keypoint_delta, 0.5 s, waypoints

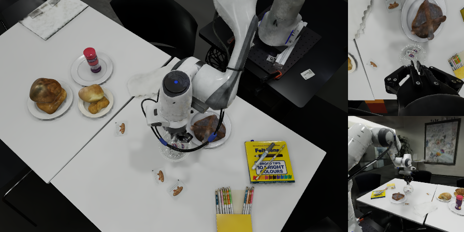R 7 915 384, 0 100 0, 76 0 -65, 17. Camera 1037, 0 89 46, 100 0 0

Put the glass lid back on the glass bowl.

R500515500513499490487499511
